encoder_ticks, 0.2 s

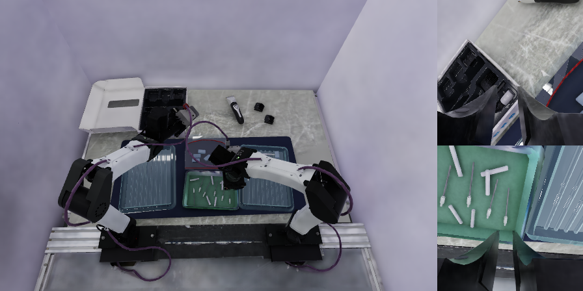R joints 54 90 61 -51 11 50, 167 -76 85, 26 4 -97, 8 -100 -2, 17. L joints -25 88 51 17 9 33, 421 113 183, 79 -51 -34, -61 -64 -47, 26. Camera -177 2 965, 52 -3 -86, -2 -100 3
2662,3072,2741,1468,2167,2612,17,1759,3054,2632,2236,2145,2425,26

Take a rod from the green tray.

2691,3118,2746,1449,2156,2704,17,1755,3052,2629,2276,2158,2448,26
